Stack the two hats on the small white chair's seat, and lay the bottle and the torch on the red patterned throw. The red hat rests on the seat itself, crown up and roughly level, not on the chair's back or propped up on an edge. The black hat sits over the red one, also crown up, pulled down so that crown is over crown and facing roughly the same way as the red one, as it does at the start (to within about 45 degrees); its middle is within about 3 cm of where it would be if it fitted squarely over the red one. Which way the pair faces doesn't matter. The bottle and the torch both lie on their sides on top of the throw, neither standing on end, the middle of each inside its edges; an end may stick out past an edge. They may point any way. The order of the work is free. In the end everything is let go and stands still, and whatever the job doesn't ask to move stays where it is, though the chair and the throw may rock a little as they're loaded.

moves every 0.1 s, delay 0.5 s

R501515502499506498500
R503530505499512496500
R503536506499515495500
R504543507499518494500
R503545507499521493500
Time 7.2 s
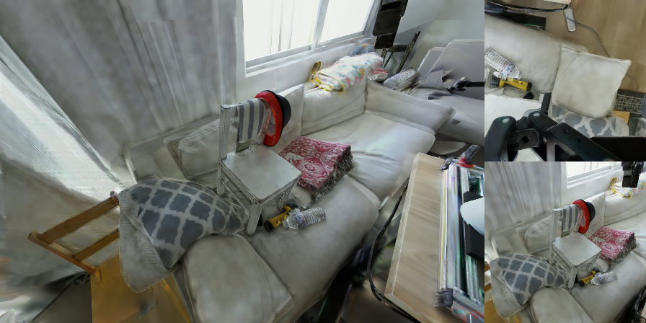C543 R547516317494594467438470427088e655439282

R502540506499520494500
R502542506499520493500
R502543505499521493500
R501539505499519494500
R502541505499520494500
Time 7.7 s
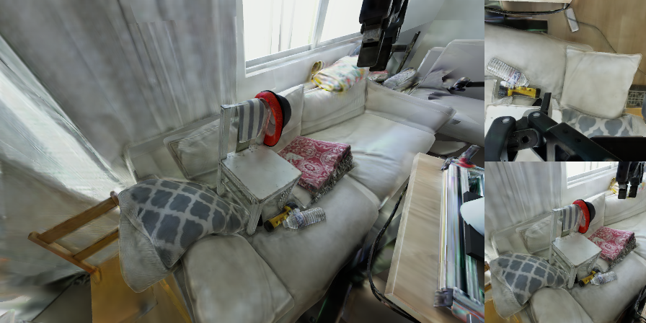C543 R549528319495594467426474438088e654438283

R502543505499521494500
R501539505500520494500
R502542505500521494500
R502544506500521494500
R501540505500520494500
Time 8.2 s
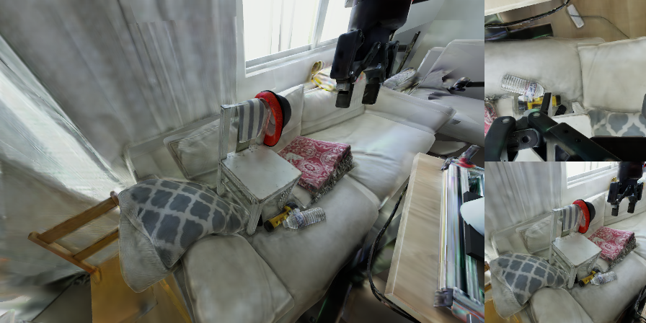C543 R551545322496594467411482458088e649438285

R502542505500520494500
R501543506501521494500
R501540505501520494500
R502542505501520494500
R502544506501521494500
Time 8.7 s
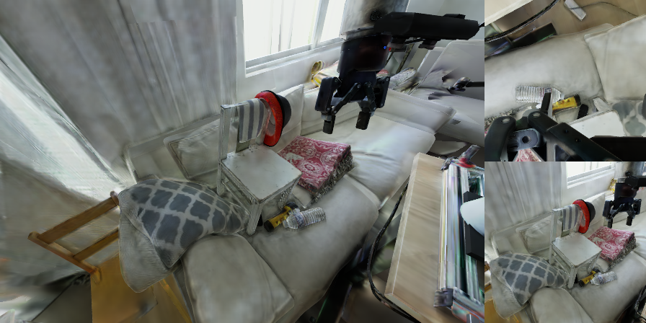C543 R552560325497595469403490480088e642438289

R501540505501520495500
R502543505502520495500
R502545506502521495500
R501541505502519495500
R502543505502520495500
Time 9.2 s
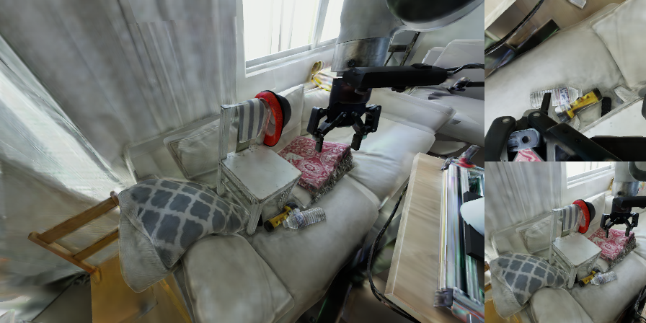C543 R554574327497596472400497500088e635439294

R502545506503521495500
R502541506503519495500
R502544505504520495500
R502546506504520495500
R502542505505518496500
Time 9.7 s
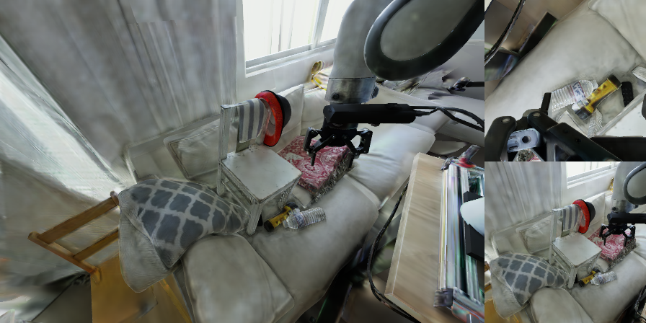C543 R555591329497597476403504525088e625442303

R503545506505518496500
R504547508506519496500
R503543508506518496500
R503545509506519496500
R501547509507519497500
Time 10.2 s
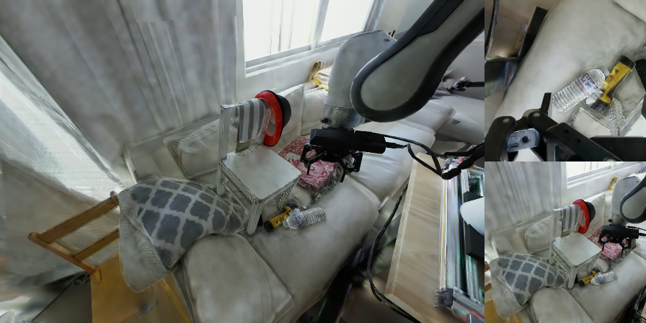C543 R556607332497598481412507547088e614447310

R499543510506518497500
R499546510507519498500
R499549511507520498500
R499545511507519498500
R500548511508519498500
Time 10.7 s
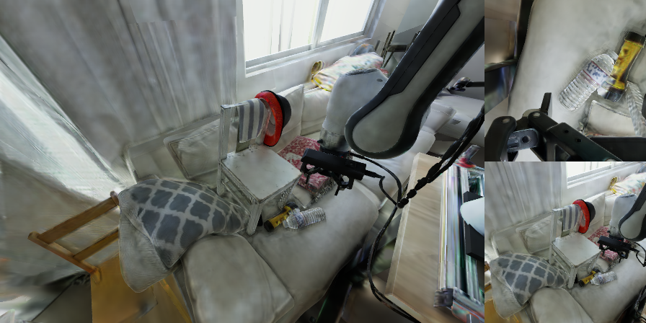C543 R559622334498599490425506566088e601456316

R499550512509520499500
R499546511508519499500
R500549511508519500500
R500548512508519500500
R499545512508518501500
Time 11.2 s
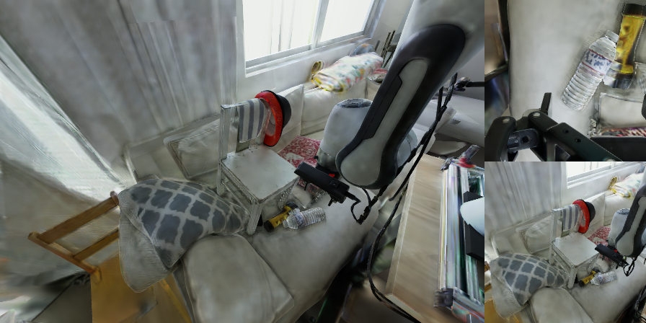C543 R560636336499600497439502579088e590468319

R497534508506513501500
R496530506505512501500
R495525504505511501500
R495522504504510501500
R495519503504509501500
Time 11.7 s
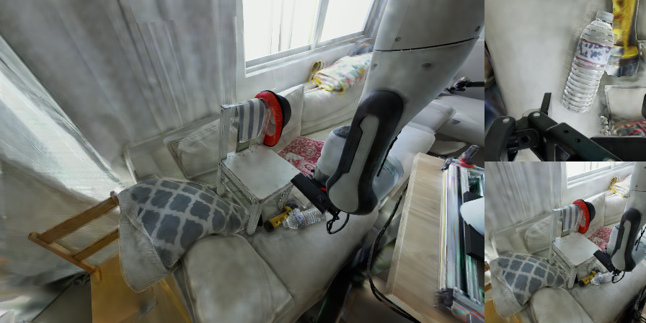C543 R562651339501600507458494591088e579482321

R496517503504508501500
R497515503503507501500
R497514503503507501500
R498513503503507501500
R498512503503506501500
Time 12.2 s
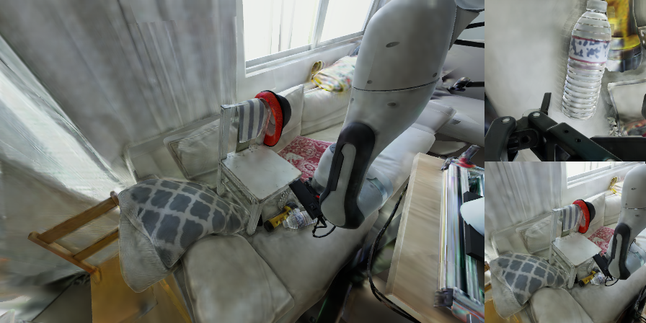C543 R563660341502599512469489594088e574494321

R497510502503505501500
R497507501502504501500
R497505501501503501500
R497503501
R497501501
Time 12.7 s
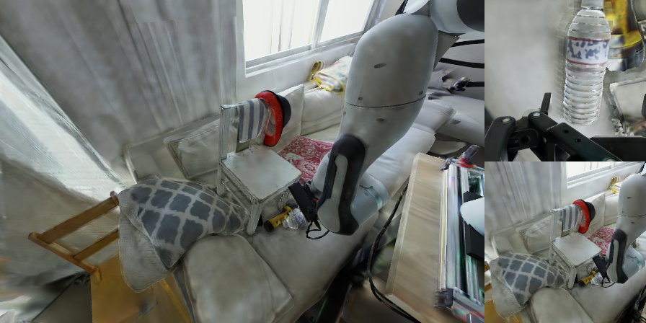C543 R563664342502599515475486596088e572498320

R497501501
R497501500
R498501499
hold
hold
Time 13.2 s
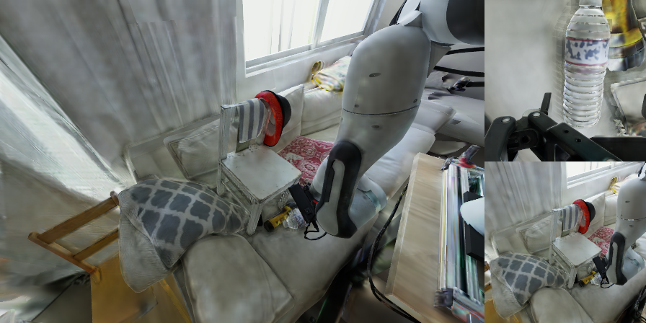C543 R563666342502599516476485596088e572500320

hold
hold
hold
hold
R500515502
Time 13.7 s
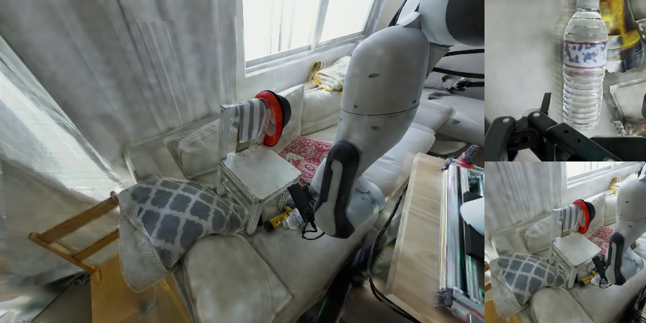C543 R562666342502599516478485596088e571503320

R501530504
R501541506500500499500
R501550507e494550502
R500550507
R499546508501499499500
R499537508
R498530509
R497525508
R497520507
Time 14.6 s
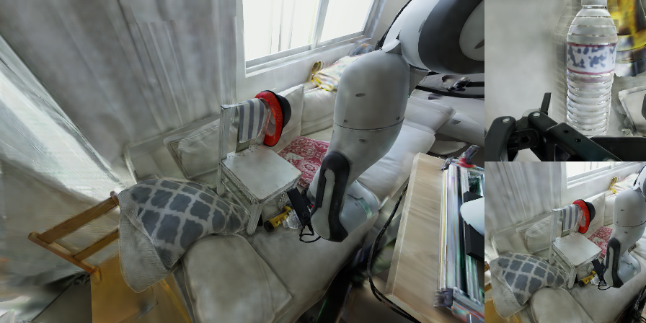C543 R563677342503599515479486597088e571511321

R497517506
R498515505
R498512504
R499512504
R499512504
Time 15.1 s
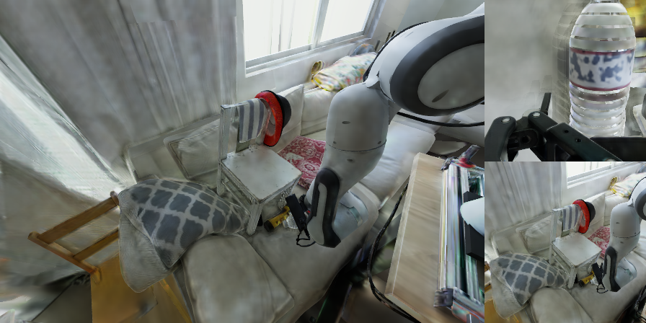C543 R563688344503599516480485597088e570522322

R500511503
R500509503
R500507502
R500504502
R500503502
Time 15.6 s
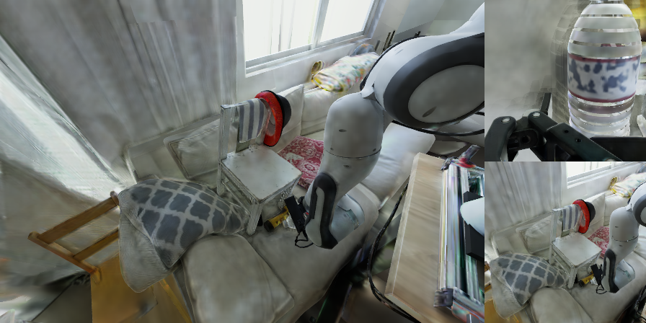C543 R563691345503599516480485597088e570526322

R500502502
R500502502
R500502501
hold
hold
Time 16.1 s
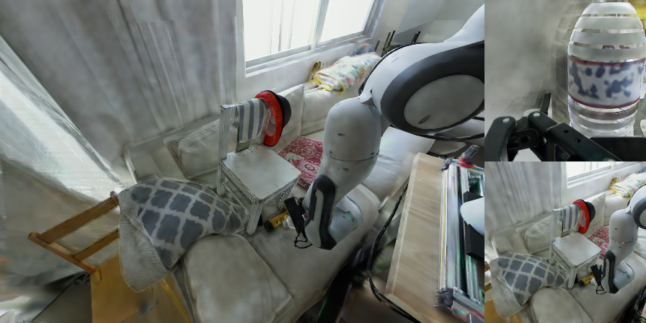C543 R563693345503599517480484597088e571528321

R500500499500500500460
R500500499500500500460
R501500500500500500460
R501500500500500500460
R501500500500500500460
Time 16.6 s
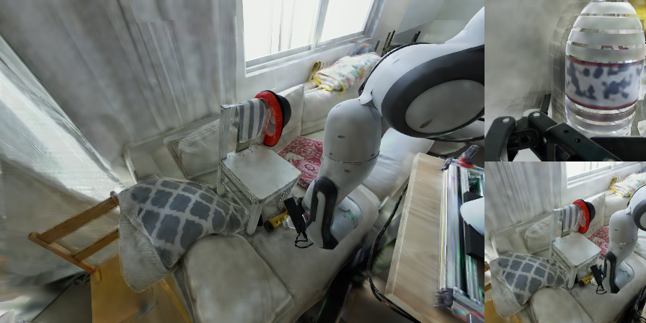C543 R563694346503599517478484596088e570528321

R501500500500500500460
R501500500500500500460
R501500500500500500460
hold
hold
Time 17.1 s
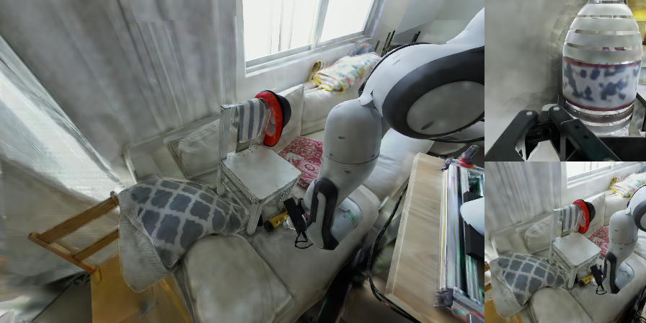C543 R563694345503599517478484596063e570528320

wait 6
R501481498500499500490
R502463496500498499490
R502443494497490497490
R503426491494483495490
R509421495491477493490
R516421499490475491490
R526429509489473491490
R534437516489473491490
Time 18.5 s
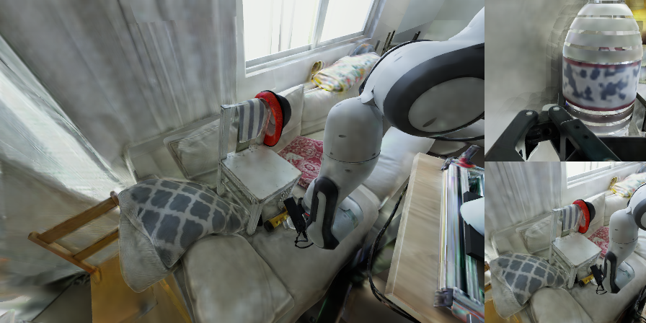C543 R562690345503599517477485596063e570523320

R538449522490474492490
R540458526490475494490
R534467523491480496490
R532471523491480497490
R530472524492479497490
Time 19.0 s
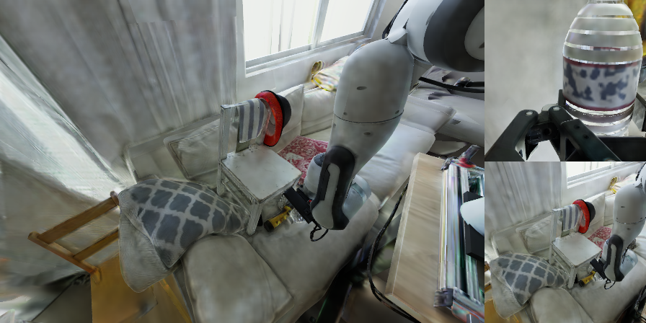C543 R564669348508599509449497586063e572503322

R526474522493481498490
R526473524493480498490
R526472525493479498490
R523474522493480499490
R522475526493479499490
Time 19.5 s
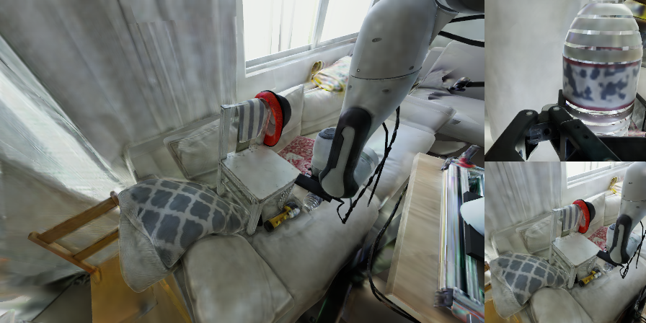C543 R577660359514599503428508569063e580491330

R521476530493477499490
R516479524494481500490
R511482530493479500490
R507485534493477500490
R503489528494481500490
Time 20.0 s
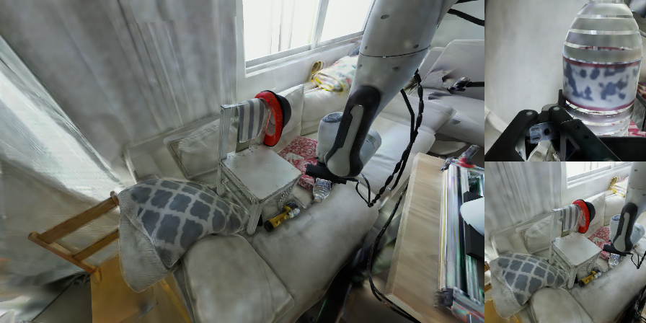C543 R587654371518598500414516548063e588485337

R500492534494480501490
R497494537493477501490
R495496530494481501490e512502513
R492500534494480501490e511508515
R488505537494478502490
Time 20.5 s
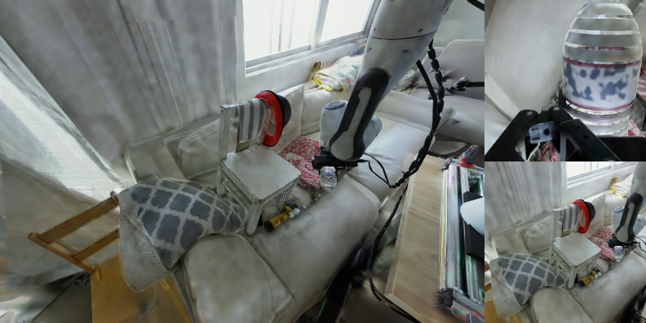C543 R593650383521598498405520525063e594483342

R488507530495481502490
R487510535495480502490
R487511538494478502490
R487510532495481502490
R485510537495480503490
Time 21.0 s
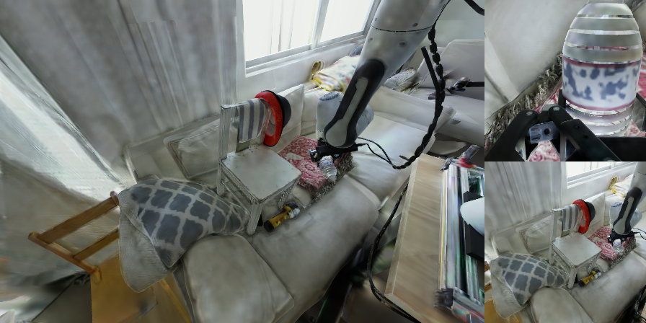C543 R593649395522597498402522500063e598484347

R484511540495478504490
R485510533495481504490
R484510537495479504490
R484511540496477504490
R484509534496481504490
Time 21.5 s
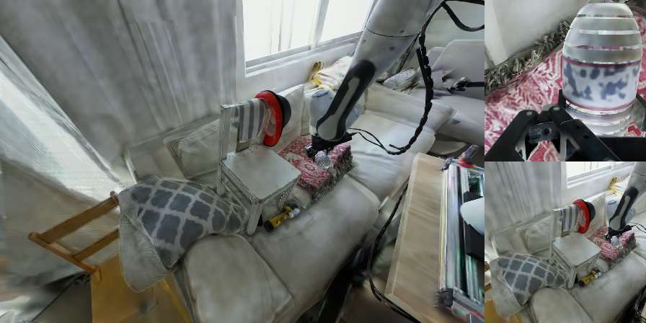C543 R592651407523597499405522480063e601489352

R484511537497480504490
R483511541497477504490
R484510535497480504490
R483516536498481504490
R482522538498482505490
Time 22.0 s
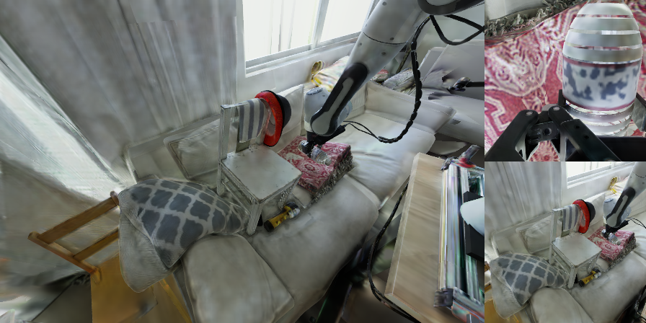C543 R590653420522598501412520456063e605495357

R482525537499482505490
R482531532499487504490
R484534525499492503490
R484533519499495503490
R484530516499496503490
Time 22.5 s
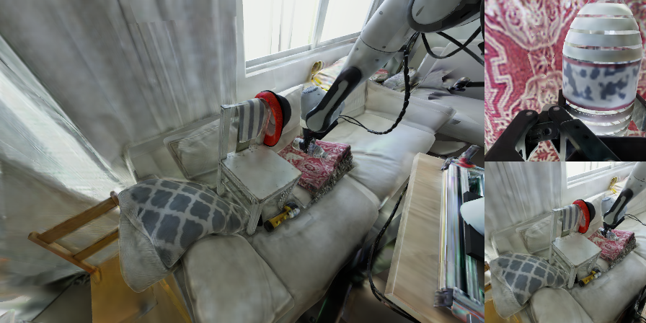C543 R587657434520598504426517435063e609505362

R485525514499497504490
R487517512499498504490
R489514510499498504490
R490511508499498504490
R490511506498498504490
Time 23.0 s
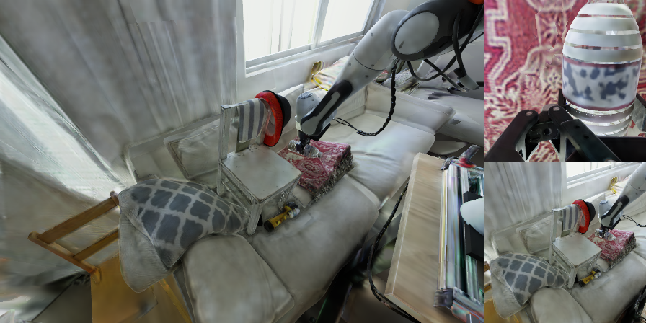C543 R585666440519598505431517430063e610517364

R491511505498499504490
R491512504498499504490
R491511504499499504490
R491508504499499504490
R491506503499499504490
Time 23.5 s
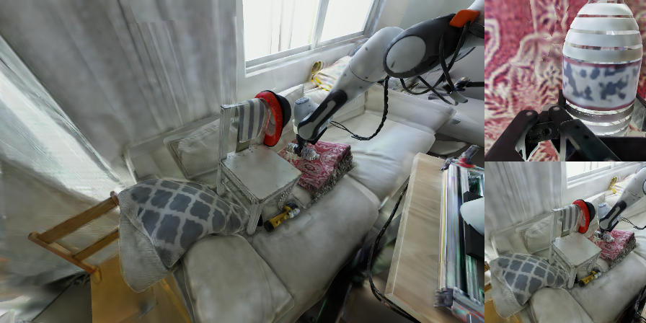C543 R584671442519598506432517429063e610525364

R492504502498499504490
R492504501498499504490
R492504501498499504490
R492504501498499504490
R492504500499499504490
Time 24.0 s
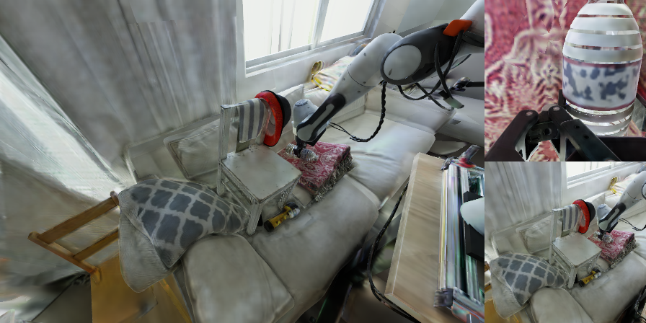C543 R584673443519598506432517429063e611528364

R493504499499499503490
R495503498
R495503498
R496503497
R496502497
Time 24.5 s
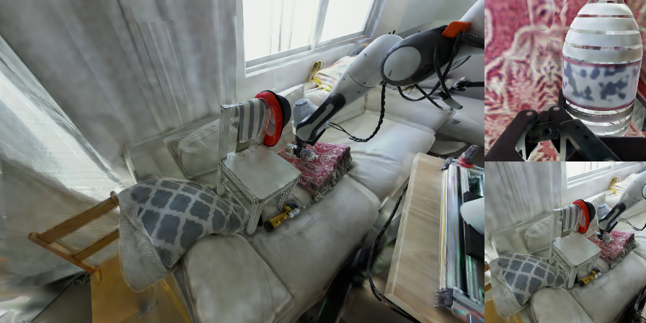C543 R583674444518598505432516428063e611529364

R497502497
R497502497
R497502497
R497502497
R498502497
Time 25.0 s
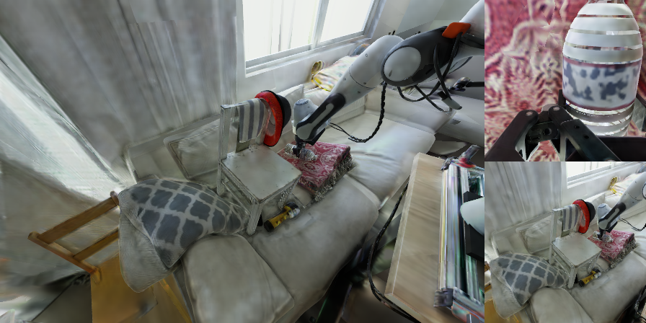C543 R583674444516599504432514428063e612530364

R498502497
R499502498
R499502498
R499502498
R499502498
R499501498
R499501498
R499501498
R499501498
R499501498
R499501498500500500514
R499501498500500500513
R499501498500500500513
R501500500500500499508
R503496505
R504494507
R505493507
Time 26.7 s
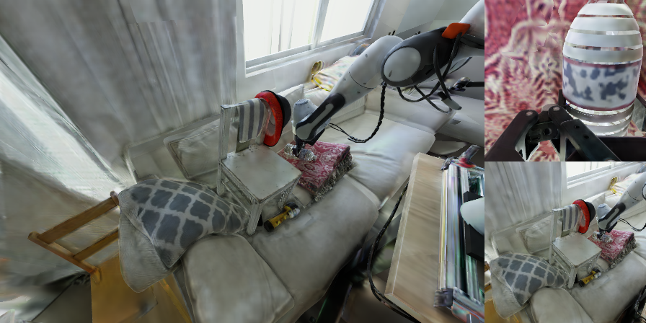C543 R582674444516599504432514428068e612530364

R505495505
R505496502
R504497500
R503497498
R501498498
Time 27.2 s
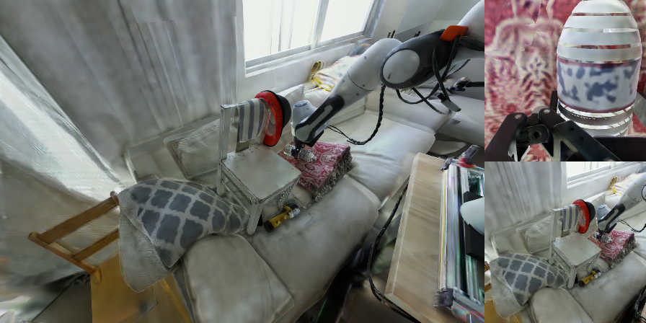C543 R581675443515599504432513428076e612531364

R501498498
R501498498
R501498498
R501498498
R501498498
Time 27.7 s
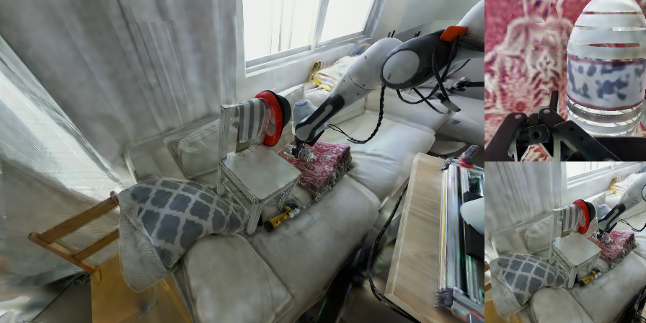C543 R582675444516599505432514428076e612531364

R501499498
R501500498
R501500498
R501500498
hold
hold
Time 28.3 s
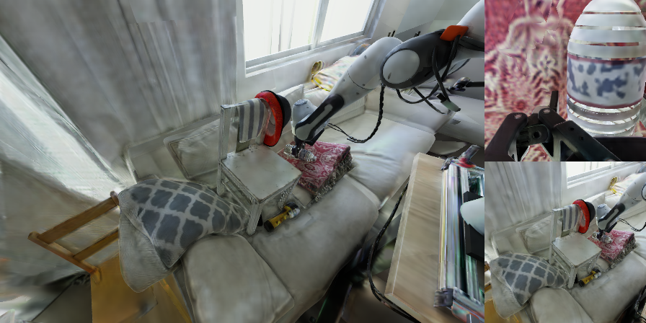C543 R582674444516599504432514428076e612531364

hold
hold
hold
hold
hold
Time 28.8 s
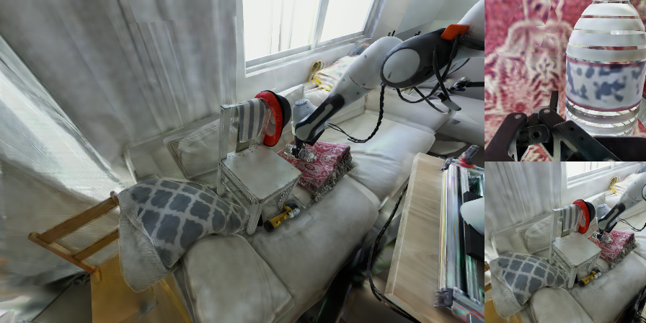C543 R582674443517599504432514428076e611530364

R497481499
R495461498
R503444487501505499500
R512434475500509498500
R520441463500513497500
R525453455500515498500
R526464451500516499500
R518478461500512500500
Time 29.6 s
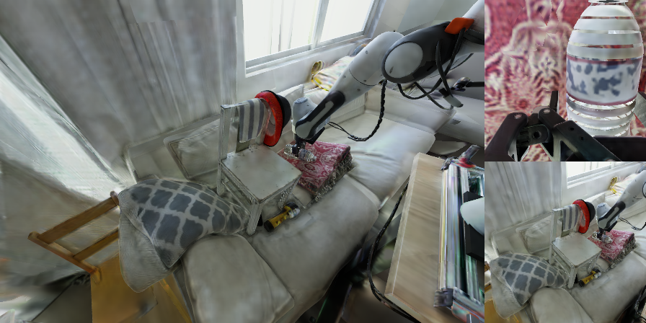C543 R581668444517599504431514429076e611523364

R515485461501514500500
R512488460502516500500
R510491463502516500500
R509492460502517500500
R509492458503519501500
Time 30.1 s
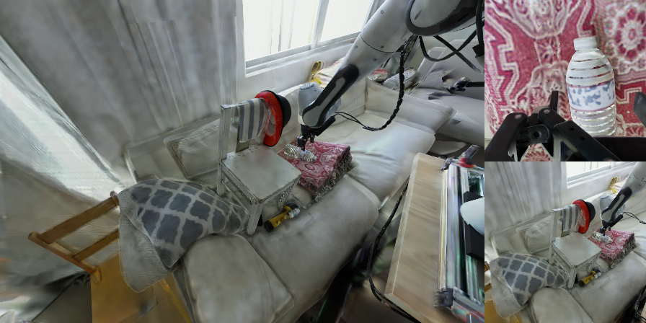C543 R590651430522598499419517444076e609500361

R507493464503517501500
R508493462504518501500
R508493461504519501500
R506493466504517501500
R505494463504518501500
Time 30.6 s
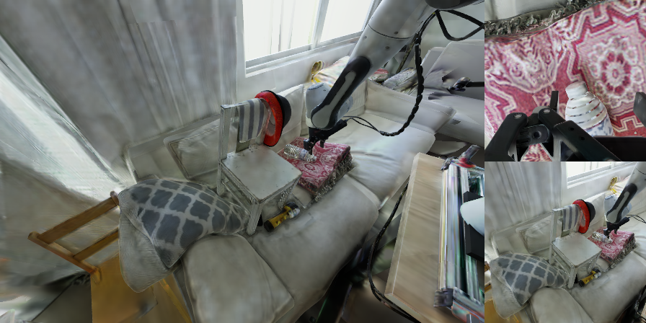C543 R594649417523597495410519461076e608491357

R504494461505519502500
R501495467505516502500
R497497464505517502500
R493498462505519503500
R491498468505516503500
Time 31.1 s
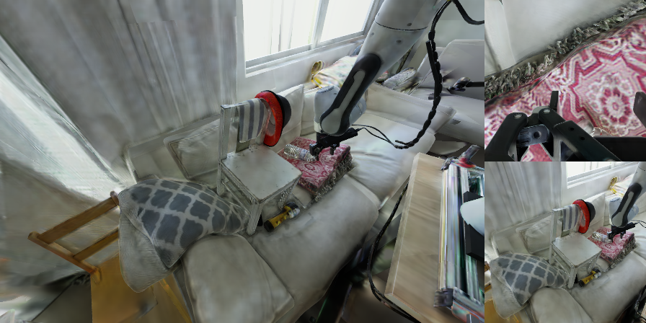C543 R599648402523597493404521485076e605485352

R485501466505516503500e486494485
R479502465505517504500
R476504467505516504500
R469506466505515505500
R465508466505515505500
